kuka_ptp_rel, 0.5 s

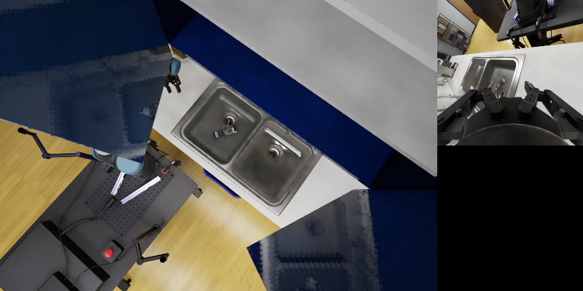R joints -167 -66 99 -86 -123 -165, 447 103 181, -36 -65 -67, -30 76 -58, 70. Camera 172 -429 1480, 14 11 -98, 61 -79 0

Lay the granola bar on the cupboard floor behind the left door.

PTP_REL {A1 -3.86, A2 23.25, A3 -15.88, A4 32.87, A5 1.53, A6 5.55}
GRIP(70.1)
